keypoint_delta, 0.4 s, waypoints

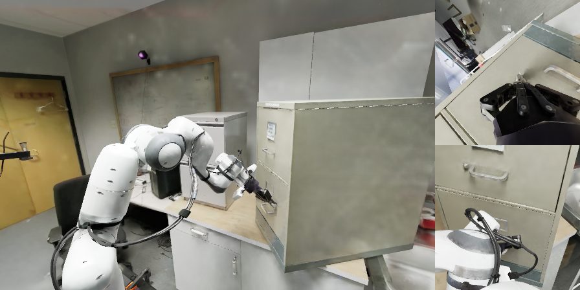R 252 498 797, 74 60 -30, -15 59 79, 0. Camera 794, -1 24 97, 100 3 0

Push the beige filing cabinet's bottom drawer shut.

R471494495506475466493526535
